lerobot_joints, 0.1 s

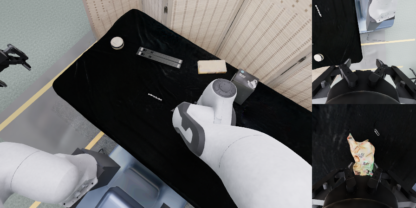R joints 15 20 7 -130 -5 149 53, 498 -44 61, 0 0 -100, -95 -31 0, 64. L joints 19 -49 36 -149 27 104 90, 157 552 314, 0 0 -100, -99 14 0, 85. Camera 207 -15 821, 29 21 -93, 60 -80 0
{"right_j1.pos": 14.8, "right_j2.pos": 20.1, "right_j3.pos": 7.2, "right_j4.pos": -129.6, "right_j5.pos": -5.2, "right_j6.pos": 149.3, "right_j7.pos": 52.9, "right_grip.pos": 75, "left_j1.pos": 18.8, "left_j2.pos": -49.1, "left_j3.pos": 36.4, "left_j4.pos": -149.0, "left_j5.pos": 27.3, "left_j6.pos": 104.2, "left_j7.pos": 90.3, "left_grip.pos": 100}

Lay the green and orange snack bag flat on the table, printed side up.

{"right_j1.pos": 15.8, "right_j2.pos": 20.3, "right_j3.pos": 8.7, "right_j4.pos": -129.4, "right_j5.pos": -6.2, "right_j6.pos": 149.2, "right_j7.pos": 50.9, "right_grip.pos": 75, "left_j1.pos": 18.8, "left_j2.pos": -49.1, "left_j3.pos": 36.4, "left_j4.pos": -149.0, "left_j5.pos": 27.3, "left_j6.pos": 104.2, "left_j7.pos": 90.3, "left_grip.pos": 100}
